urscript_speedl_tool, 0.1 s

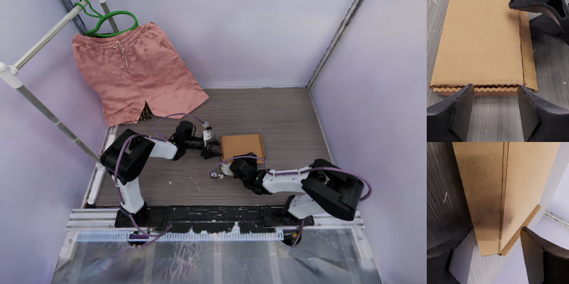R 161 818 369, -4 62 78, -5 -78 62, 50. L 17 785 410, 96 28 6, 6 0 -100, 51. Camera 855, -1 87 49, 100 1 0

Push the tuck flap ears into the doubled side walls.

speedl(in_tool([0.003, 0.011, -0.018, 0.00, 0.00, 0.00]), a=5) # right
rq_move(114) # right
speedl(in_tool([0.000, 0.000, 0.000, 0.00, 0.00, 0.00]), a=5) # left
rq_move(113) # left
